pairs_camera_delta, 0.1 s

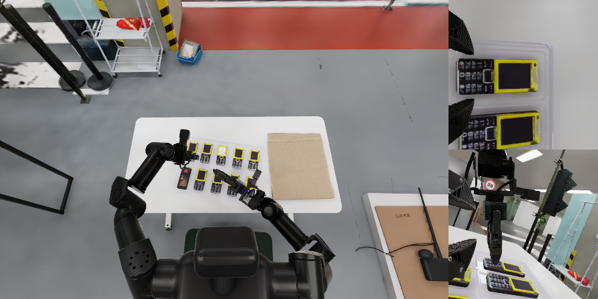R -45 108 1170, -80 -53 27, 26 11 96, 41. L -199 42 1322, 7 9 99, 99 14 -8, 63. Camera 1243, -2 -42 -91

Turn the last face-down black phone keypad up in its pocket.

R: position x=+14 y=+10 z=-33 rotation rx=+2.0 ry=+4.6 rz=-14.8 grip=+1 | L: position x=-6 y=+6 z=-40 rotation rx=+0.2 ry=+0.1 rz=-0.1 grip=+1
